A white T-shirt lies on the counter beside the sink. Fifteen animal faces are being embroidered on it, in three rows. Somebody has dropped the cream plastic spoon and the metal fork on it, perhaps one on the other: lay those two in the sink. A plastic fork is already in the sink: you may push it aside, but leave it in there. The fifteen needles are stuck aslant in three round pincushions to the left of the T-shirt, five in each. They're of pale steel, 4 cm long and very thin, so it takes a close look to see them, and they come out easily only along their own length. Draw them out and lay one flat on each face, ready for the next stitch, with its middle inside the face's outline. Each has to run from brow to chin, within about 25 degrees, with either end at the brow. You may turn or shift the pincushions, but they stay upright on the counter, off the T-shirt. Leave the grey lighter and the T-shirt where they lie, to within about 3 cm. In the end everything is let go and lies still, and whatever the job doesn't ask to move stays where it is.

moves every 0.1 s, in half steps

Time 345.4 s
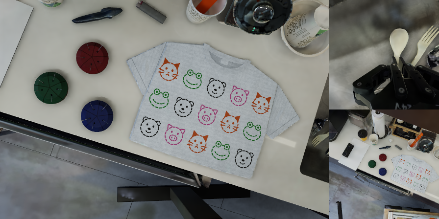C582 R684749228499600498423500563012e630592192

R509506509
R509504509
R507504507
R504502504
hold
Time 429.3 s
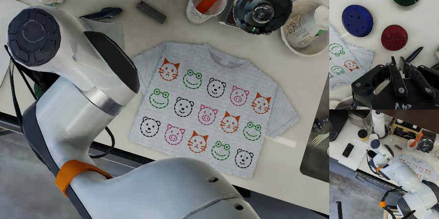C582 R488687287517597516429501570017e538565190

R500506504
hold
R500496502
hold
hold
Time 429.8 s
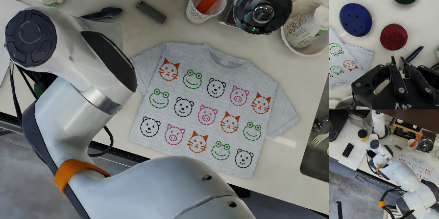C582 R488687288518597517429501570017e537566191

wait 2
R504518500500502500500
R506532503
R508540505
R505544507
R505542509
R503536510
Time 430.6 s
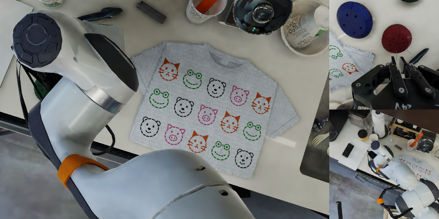C582 R490693288519597516429502571017e536568192

R501530510
R499526510
R499524512
R499524512
R499524512
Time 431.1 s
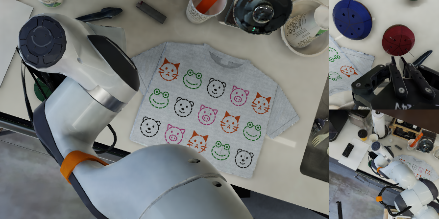C582 R491697288519597516429502571017e535570194

R499518512
R497514510
R497508510
R497506510
R497506510
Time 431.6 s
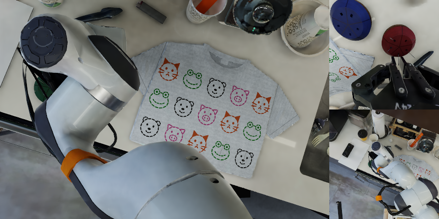C582 R491698288519597516429502571017e535571194

R497506508
R497506506
R499506506
R500504504
hold
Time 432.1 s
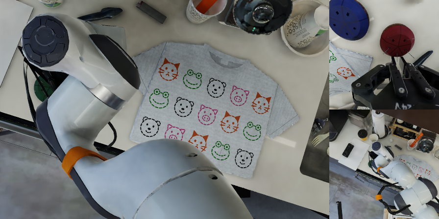C582 R491699289518597517429501571017e535572195

hold
hold
hold
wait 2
R500500498498502500483
R500500498500502500483
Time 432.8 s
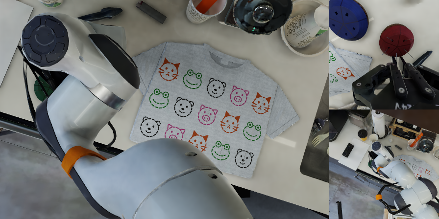C582 R490699290518597517430500571009e535572195

R502500498500502500486
hold
R508492501
R516482505
R521474508
R529464511
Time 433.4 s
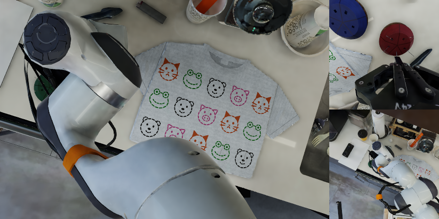C582 R491698291518597518430500572002e536571195

R540444504496498502498
R547428494494494501498
R565438470490490505498
R579454445485486507498
R587470428483484511498
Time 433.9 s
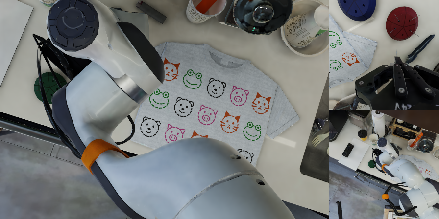C582 R500690292516597516429500570002e542566193

R590484420483482513498
R588492420485482515498
R588496420485480515498
R586500419485480515498
R585500421487482515498
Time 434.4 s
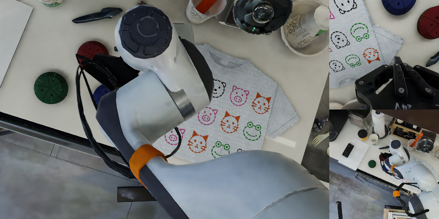C582 R517691282508599507422502563002e552558190

R583500423487482515498
R583498423487482513498
R583498425487482513498
R581498427487482513498
R581498427487482513498
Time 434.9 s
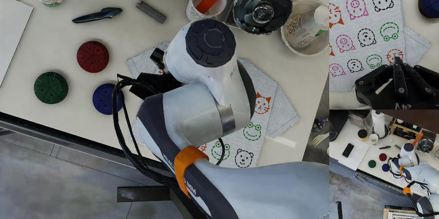C582 R533693272502600498417503555002e560553187

R581500429489482513498
R581500429489482513498
R581500429487482513498
R581498429487482513498
R579498429485482511498
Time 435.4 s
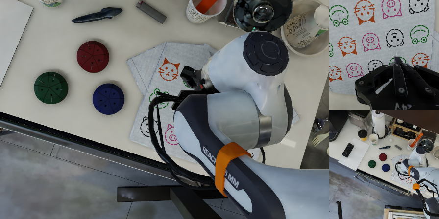C582 R549696263497599490412502547002e567551184

R579498427485482511498
R577496427483484511498
R577496429483484511498
R574502432485484511498
R566508438487486511498
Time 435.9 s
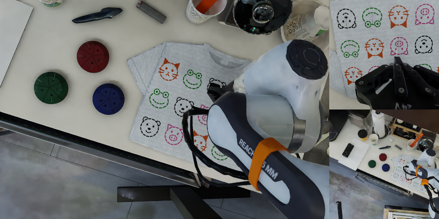C582 R565698253494598481408502538002e572550183

R555510445487488509498
R543508452489490507498
R530508461491492507498
R521512470493494505498
R514516475495496506498
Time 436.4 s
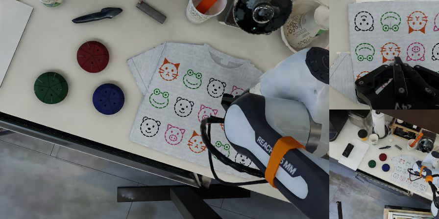C582 R572701248493597476406502534002e575550184

R510518479495496506498
R508520481498498504498
R507520485
R509520487
R509520491500498504498
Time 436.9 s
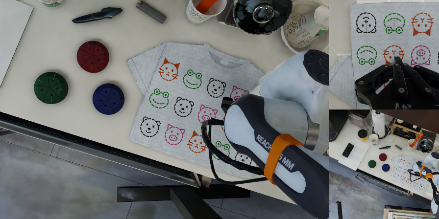C582 R573704246493596474406502533002e575551186

R509516491
R507510495
R504506496
R504502498
R504502498
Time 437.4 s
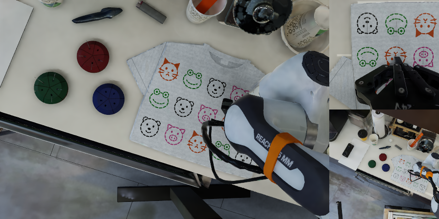C582 R574705245493596473406502533002e576552187

R504502498
hold
hold
R498502496
R496500498
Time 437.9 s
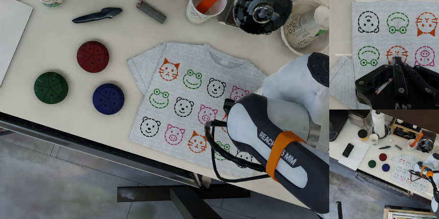C582 R574706245491596474405500533002e576552187

hold
hold
hold
hold
R500498500500500500515
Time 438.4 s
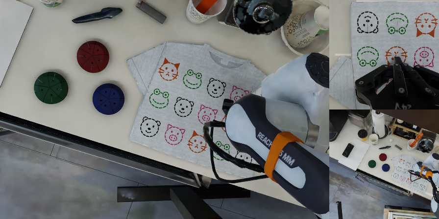C582 R574706245491596474405500532003e575552187

R502498500500500500515
R502498500500500500513
R500498500
R496478502
R490456503
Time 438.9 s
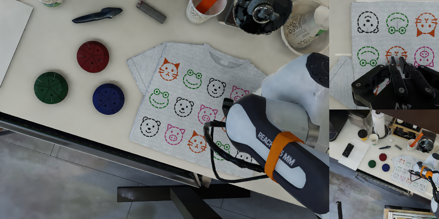C582 R574705245491596474405500532017e575551186

R465432515504494498500
R440410525506490499500
R421410527506488497500
R415418527504488496500
R419430527505490494500
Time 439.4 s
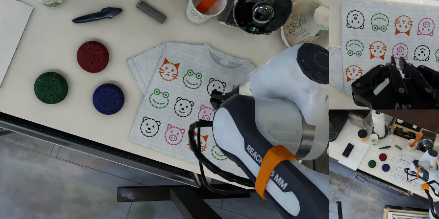C582 R562693251493598480403498525017e571547179

R425448529505488494500
R427462534507486493500
R427472536507486493500
R424482537509484493500
R422488543511484493500
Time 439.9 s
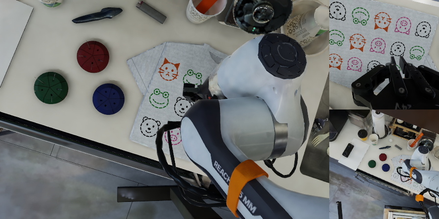C582 R546686257496599486401498514017e567546177

R419496547511482493500
R417502551513482493500
R417508555513482493500
R417510557514484495500
R414512559514484495500
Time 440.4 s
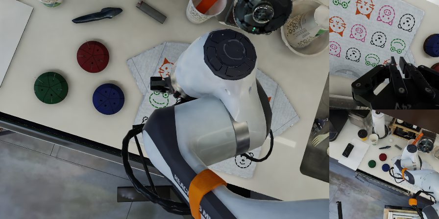C582 R531685263498600494400498502017e563548178

R414510559514484495500
R414510559514482497500
R412510558514482497500
R412510558514482497500
R412510560514484499500
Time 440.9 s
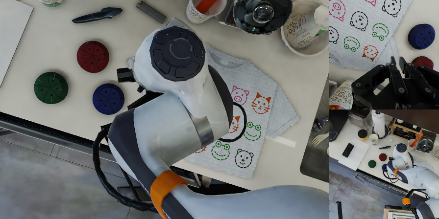C582 R513685272499600504401499487017e558552184

R410510560514484499500
R410510560514484499500
R410510560514484499500
R412510558514484501500
R423510555512486501500
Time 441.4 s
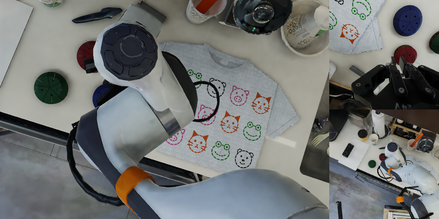C582 R497685279496599513403499474017e553556188

R433510548510488501500
R446510543508490501500
R456510538508492501500
R467508533506494499500
R471508530506494499500
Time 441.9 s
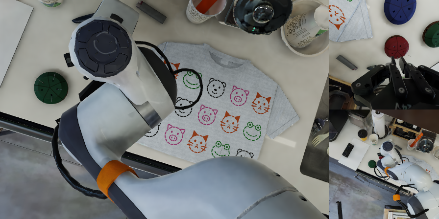C582 R488686284494598517405499468017e549560191

R475506528504496498500
R478506526504496500500
R480508526504496500500
R480508524504494498500
R480508522504494498500
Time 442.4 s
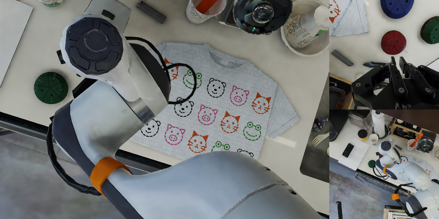C582 R485686286493598518406499467017e548561192

R484508521
R490506517
R495506516
R497506516
R497506516
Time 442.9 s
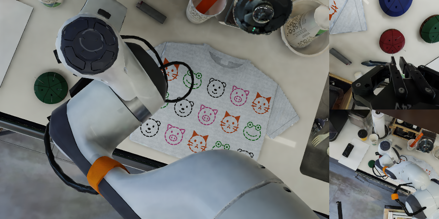C582 R483686286493598519406499466017e547562193

R497506516
R497506512
R499506508
R500502504
hold
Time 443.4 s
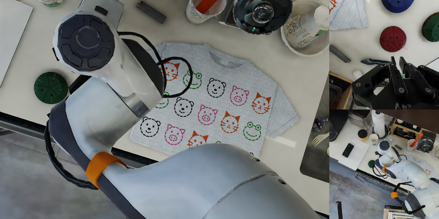C582 R483687288493598520407501464017e547564194

hold
R504498498
R504498496
R502498496
R502500496
R502500496
R502500496
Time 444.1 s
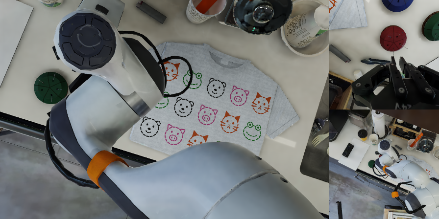C582 R483687289493598520407500464017e547564195

R502500496
R500518500500498500500
R500532504500496500500
R497538508
R495542512500494500500
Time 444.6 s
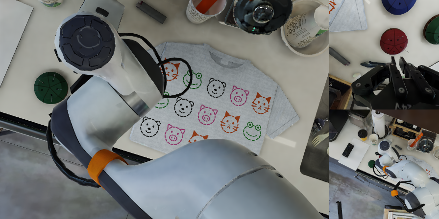C582 R483690288494598518407501464017e547565196

R492538517
R490532521504494502500
R490528521504496504500
R490524521504496504500
R492524521504496502500
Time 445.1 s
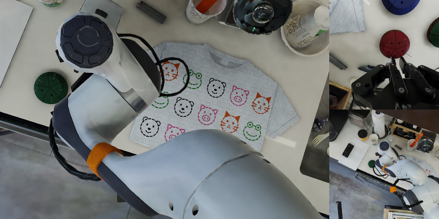C582 R483695288494598517407501464017e546568198

R492522521506494503500
R492520519506494503500
R492516519506494503500
R494510518504496502500
R494506518504496502500
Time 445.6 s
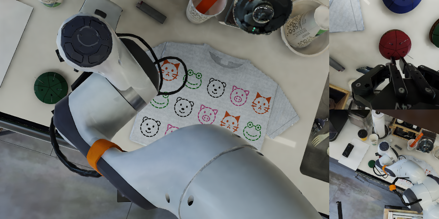C582 R482698289494598517407500463017e545570200

R497504516506496503500
R497504514504496502500
R497504514504496502500
R497504512504496502500
R497502508
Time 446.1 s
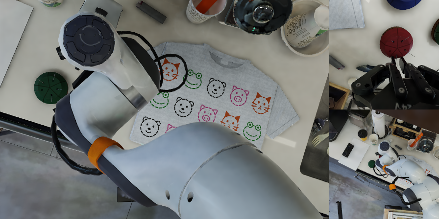C582 R482698291492598519407500462017e545571200

R496502504
hold
R496498498
R496498498
hold
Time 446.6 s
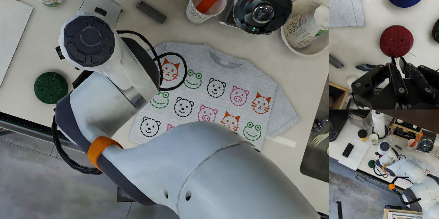C582 R482698291492598520408500461017e545571200

hold
hold
hold
R502500498500500500483
R502500498500500500483
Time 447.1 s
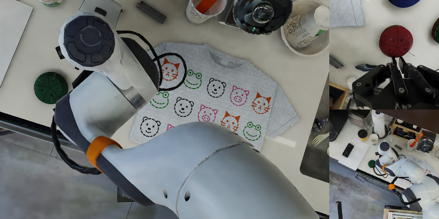C582 R482698291492598519408500461014e545571200

R502500498500500500486
hold
R500488504
R497478508
R497466514
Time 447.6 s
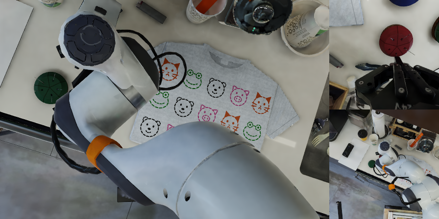C582 R481698292491598520408500461002e545571200

R497456516
R514444499494504495498
R530434483491508493498
R554446457485514493498
R572462438481518492498
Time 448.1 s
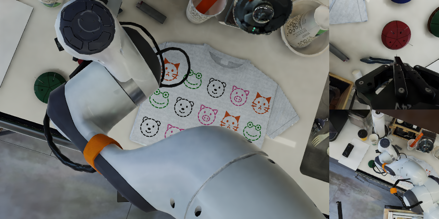C582 R483690292493598518406500465002e546567197

R587478424479522492498
R594490414479524492498
R594492410479526492498
R593492408479528492498
R591492408479528492498
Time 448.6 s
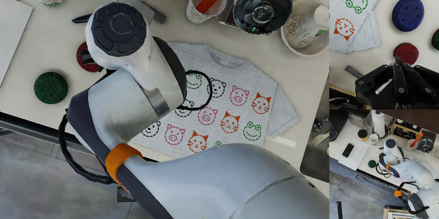C582 R497690281497600507403499477002e551561193

R591494408478528494498
R590496410478528494498
R590498410478528494498
R590498410478528494498
R586498411478526494498
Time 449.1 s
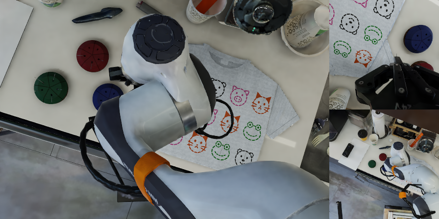C582 R512692269499600495400499492002e556555188

R586498411478526496498
R584500411480526496498
R584500411480526496498
R584500411478526498498
R584498411478526498498
